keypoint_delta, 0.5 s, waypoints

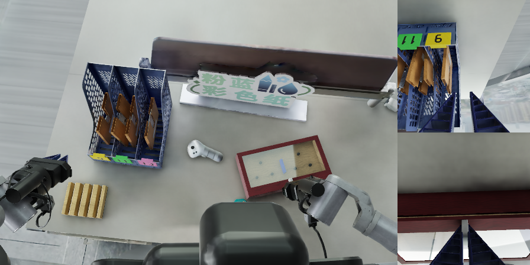R 308 1177 225, -6 97 25, -97 0 -22, 8. L -410 1014 274, 7 83 55, -99 0 12, 21. Camera 1255, 0 94 33, 100 0 0

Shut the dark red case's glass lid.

R500501500521501504478501495 L500500500496500501505500500
